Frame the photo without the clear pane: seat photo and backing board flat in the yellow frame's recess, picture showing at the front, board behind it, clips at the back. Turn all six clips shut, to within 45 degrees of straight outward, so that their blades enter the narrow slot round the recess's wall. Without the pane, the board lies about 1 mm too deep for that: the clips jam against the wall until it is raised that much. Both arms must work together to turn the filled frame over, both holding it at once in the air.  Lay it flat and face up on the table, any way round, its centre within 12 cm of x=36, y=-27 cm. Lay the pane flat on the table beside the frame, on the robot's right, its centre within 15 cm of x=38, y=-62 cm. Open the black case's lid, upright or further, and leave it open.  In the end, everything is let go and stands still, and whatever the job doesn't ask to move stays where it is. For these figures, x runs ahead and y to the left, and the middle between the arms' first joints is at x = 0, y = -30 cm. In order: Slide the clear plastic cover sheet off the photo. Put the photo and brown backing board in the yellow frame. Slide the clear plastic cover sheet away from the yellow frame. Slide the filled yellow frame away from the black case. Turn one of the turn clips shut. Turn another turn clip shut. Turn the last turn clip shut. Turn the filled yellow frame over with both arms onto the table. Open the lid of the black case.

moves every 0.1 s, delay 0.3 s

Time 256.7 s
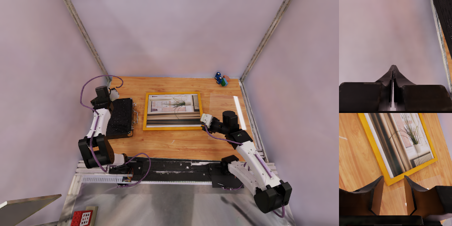C560 R545697347433549556538458582042 L375687379440555558536583458000

L500507501
L500504499
hold
hold
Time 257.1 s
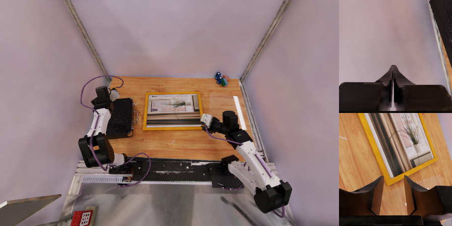C560 R545697347433549556538458582042 L375688381441555559536583458000

hold
L514503504500498501520
L528506509501496501520
L539508513501494502518
L532506511502493502500
L528503507503490503522
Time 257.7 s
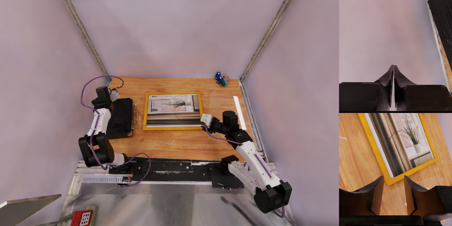C560 R545697347433549556538458582042 L376690381441556558536583457009

L527499506505488503522
L533497509506487504516
L529495509505490503500
L527496507505489504522
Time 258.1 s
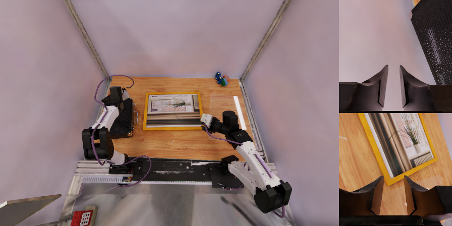C560 R545697347433549556538458582042 L388696386440556557536582456031

L526498505505488504522
L533500508505487505516
L529499506504490504500
L527501505504489505522
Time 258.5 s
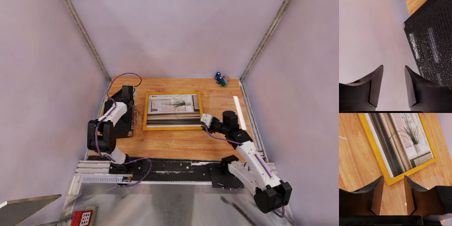C560 R545697347433549556538458582042 L399699390436554555537584460051

L525501503504488505522
L532503507505488506516
L528502504503491506500
L527504501503491506500
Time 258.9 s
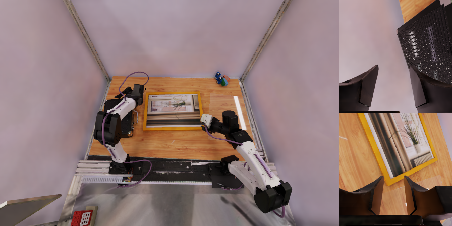C560 R545697347433549556538458582042 L409703394432552552537585464070

L525504500503489507500
L528504505504489507500
L526504502503491508500
L520503496502492508500
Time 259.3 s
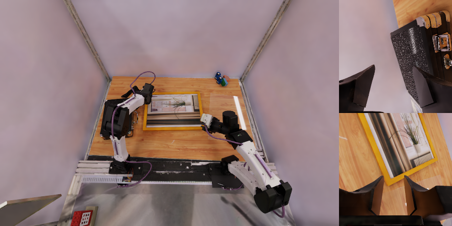C560 R545697347433549556538458582042 L419708397428550548538587468078

L514498495502493508500
L513494498503493508500
L512494498502495508500
L511493497501496508500
